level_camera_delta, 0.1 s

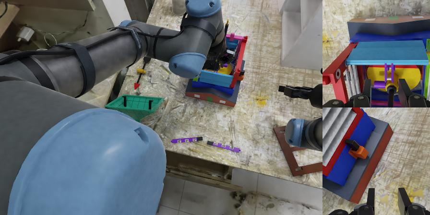R 353 713 360, -43 68 59, 90 41 18, 26. L 115 635 437, 22 97 13, -91 16 38, 31. Camera 885, -12 91 40, 99 13 0

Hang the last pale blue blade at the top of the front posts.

R515503502493507503499 L498497497496503494501
